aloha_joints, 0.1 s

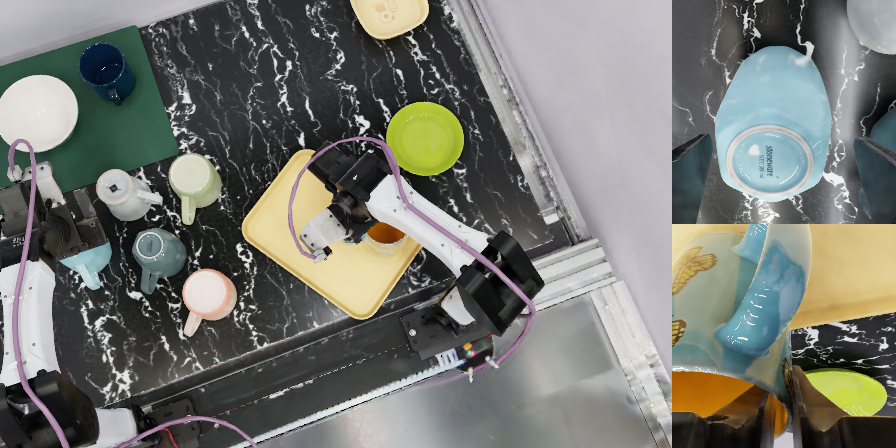R joints 27 85 63 -68 -1 -83, 230 -224 98, -1 2 -100, 94 33 0, 10. L joints -2 95 72 -43 -1 0, 361 298 106, 42 0 -91, -2 -100 -1, 88. Camera -20 -58 1306, 20 -7 -98, -35 -94 0
[-0.030, 1.662, 1.258, -0.745, -0.016, -0.006, 1.00, 0.467, 1.490, 1.092, -1.181, -0.023, -1.441, 0.11]

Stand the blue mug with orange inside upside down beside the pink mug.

[0.022, 1.628, 1.465, -1.020, 0.260, -0.053, 1.00, 0.454, 1.336, 1.219, -1.160, -0.181, -1.560, 0.00]
